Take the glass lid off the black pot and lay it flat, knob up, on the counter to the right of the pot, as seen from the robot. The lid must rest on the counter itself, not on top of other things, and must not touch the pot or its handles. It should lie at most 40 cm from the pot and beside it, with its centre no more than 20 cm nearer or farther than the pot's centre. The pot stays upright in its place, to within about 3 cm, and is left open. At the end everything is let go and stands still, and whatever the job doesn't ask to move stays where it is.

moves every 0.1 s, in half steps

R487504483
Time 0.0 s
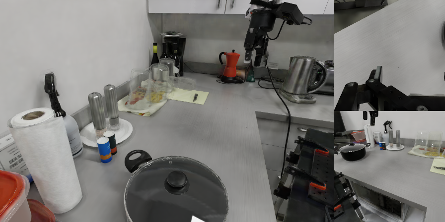C527 R573538405488595473430472434087e659434341

R474506467502500498500
R455510445
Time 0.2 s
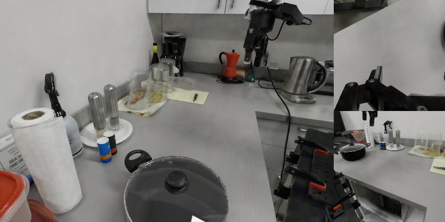C527 R572539403489596473431473433087e659434340

R440512430506502499500
R435514423508502499500
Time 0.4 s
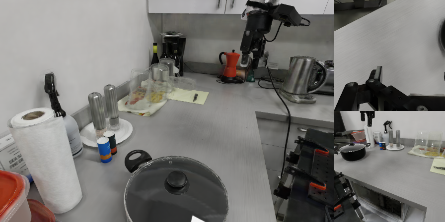C527 R567540398490596474431474433087e658434340

R450510440506502499500
R452510440506502499500
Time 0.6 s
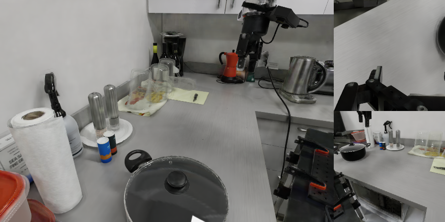C527 R563541392491597476431476432087e658434339

R450508440506504499500
R443510433508504499500
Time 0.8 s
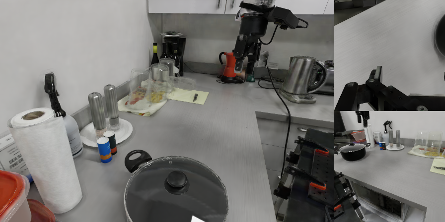C527 R560541388491597477431478432087e657434339

R452510442506504501500
R450512440508504499500
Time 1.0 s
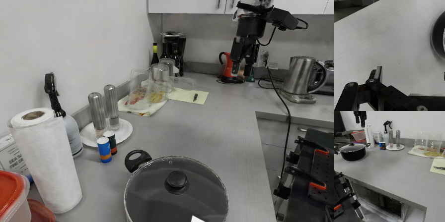C527 R556542383492597479430479431087e657434338

R446514439508504499500
R439516434509504497500
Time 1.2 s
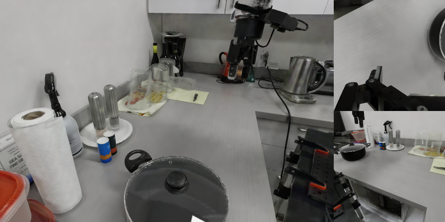C527 R553543378492598481430481431087e656434338

R449514446509502497500
R447514446509502497500
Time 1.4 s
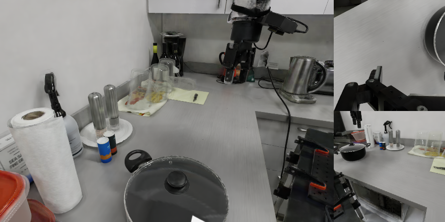C527 R549544373493598483430482431087e654434338

R445514445511502496500
R438514440511502496500
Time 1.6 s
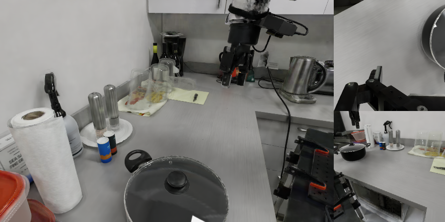C527 R546545368493599485429484431087e653434337

R443510453511502496500
R440510450511500496500
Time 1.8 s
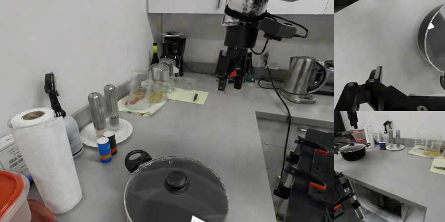C527 R543546363494599487429487431087e651434338

R436510450511502496500
R430512440511502496500
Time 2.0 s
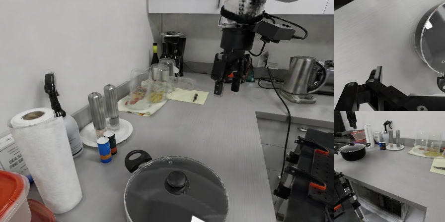C527 R539547359495599489429489430087e648434338

R438510450509502496500
R436510448509500496500
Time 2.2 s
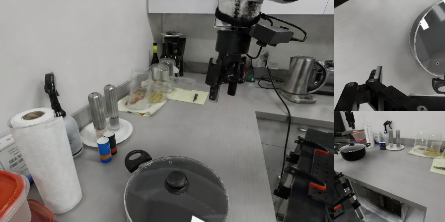C527 R535548354496600492429492430087e645434338

R432512447509500496500
R426512440509500497500
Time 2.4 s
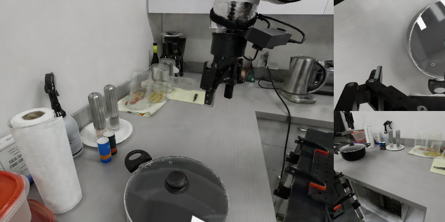C527 R532549350498600494429494430087e642434339

R436510450507502497500
R435514445507502497500
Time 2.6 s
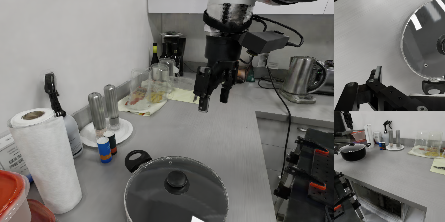C527 R528550346498600495429495430087e638435340

R433518445507502497500
R426520436507502497500
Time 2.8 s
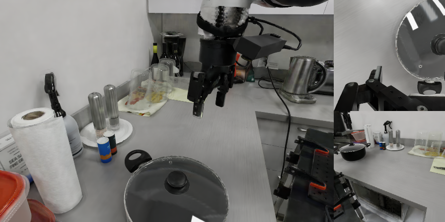C527 R524551341499600497429497430087e634436340

R437516446
R437524446
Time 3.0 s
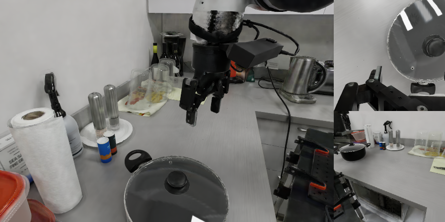C527 R521552337499600498429498430087e630437341

R440528450504500499500
R442530453
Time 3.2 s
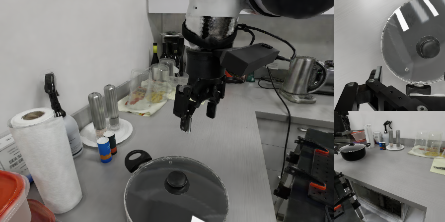C527 R518554333500600499429499430087e626438342

R445528455
R452524465
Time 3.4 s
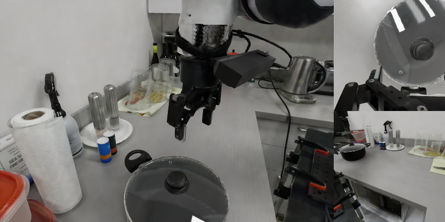C527 R516556330500600499429500429087e623439342

R460522476
R466522484
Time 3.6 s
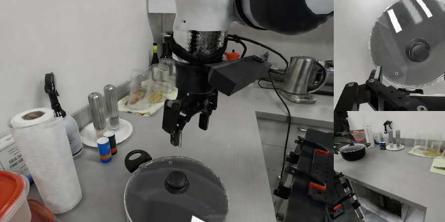C527 R513559328500600499429500429087e619441343

R472520489
R475518489
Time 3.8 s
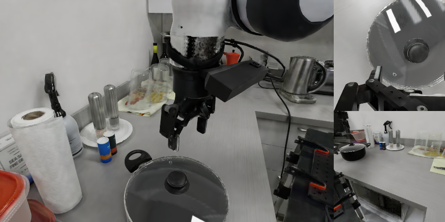C527 R512561327501600499429500430087e618442343

R477516490
R477514490
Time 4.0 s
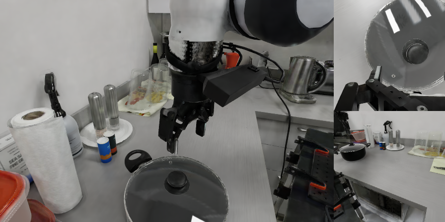C527 R512562327501600499429500430087e616442343

R479514490
R481510492
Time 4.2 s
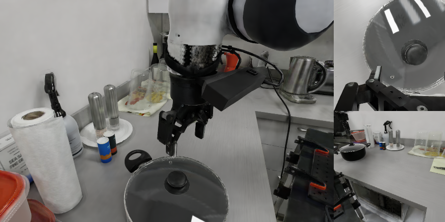C527 R511563326501600499429500430087e616443343

R483506495
R482502497
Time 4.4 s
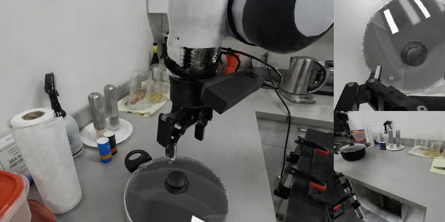C527 R511564326501600499429500430087e615443344

R484498499
R486498499
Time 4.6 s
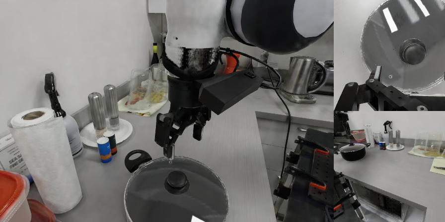C527 R510564326500600499429500430087e614443344

R492500501
R496500499
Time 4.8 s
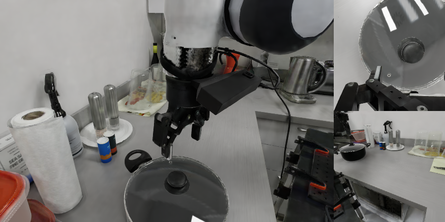C527 R509564325500600500429499430087e614444344

hold
hold
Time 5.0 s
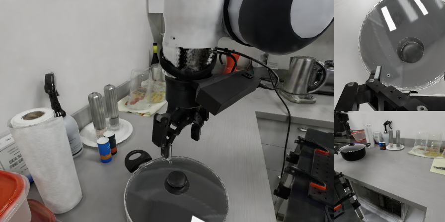C527 R509564325500600500429500430087e614444344

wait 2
R496516497
R493532493
R488556490500500500493
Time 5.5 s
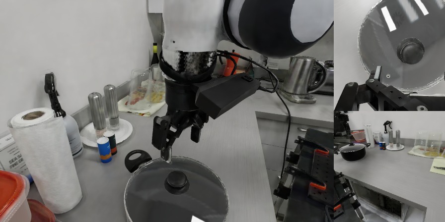C527 R509566325500600500429500430087e612444344

R484568487500500500493
R484568489500502500495
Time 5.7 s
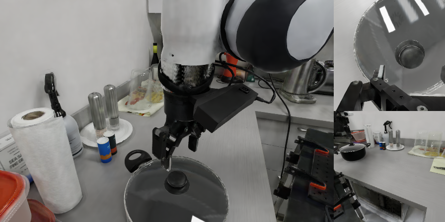C527 R508571324500600500429500430080e609446344

R485550493
R488540498498500500494
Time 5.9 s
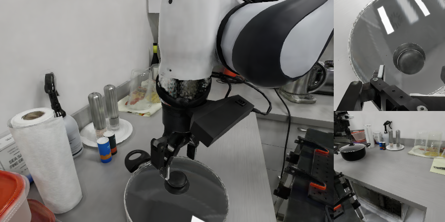C527 R508575323500600500429500430080e607448345

R490530500500500500494
R493526503500500502495
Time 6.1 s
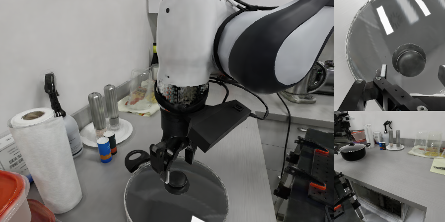C527 R507577323501600500429500430074e605449345

R494524501
R496522501
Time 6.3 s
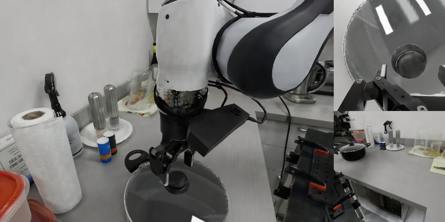C527 R507579323500600500429500430074e604450345

R498516502
R498514502500500500494
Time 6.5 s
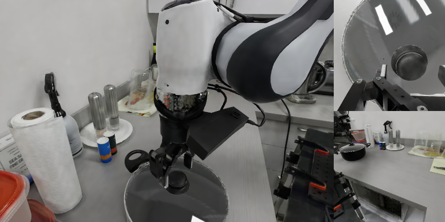C527 R507581323500600500429500430074e603451345

R498514502500500500494
R498516502
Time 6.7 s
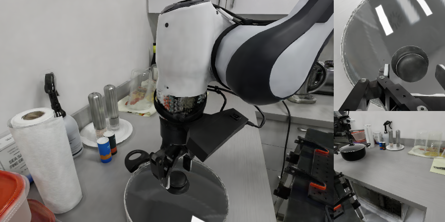C527 R507582323501600500429500430068e603451345

R498514502
R498510502
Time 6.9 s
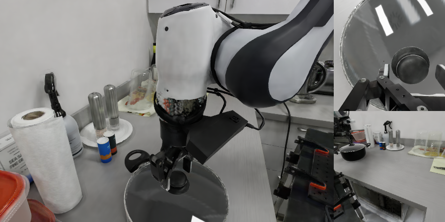C527 R507583323501600500429500430068e602451345

R496504501
R495500503
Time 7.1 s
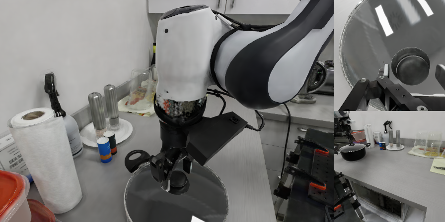C527 R507583323501600500429500430068e602452345

R495498503
hold
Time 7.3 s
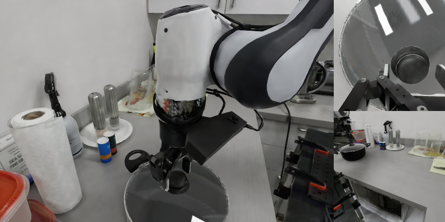C527 R506583323501600500429500430068e602452345

hold
hold
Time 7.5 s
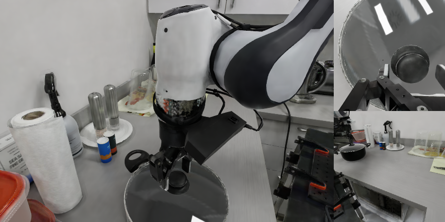C527 R506583323500600500429500430068e602452345

hold
hold
R502500500500500500460
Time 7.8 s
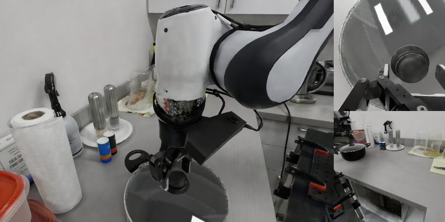C527 R506583323500600500429500430067e602452345

R502500500500500500460
R502500500500500500460
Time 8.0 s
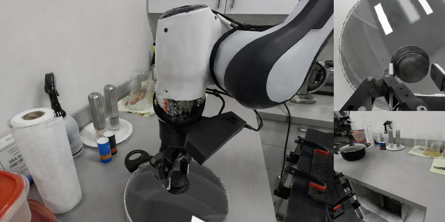C527 R506583323500600500429500430051e602452345

R502500500500500500460
R502500498500500500460
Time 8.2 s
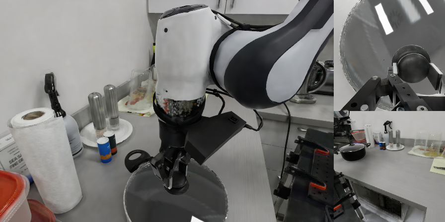C527 R506583323500600500429500430046e602452345

R502500498500500500460
R502500498500500500460
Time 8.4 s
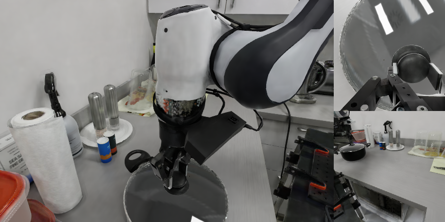C527 R506583323500600500429500430046e602452345

R502500498500500500460
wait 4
R502490498
R502480498
R502456498
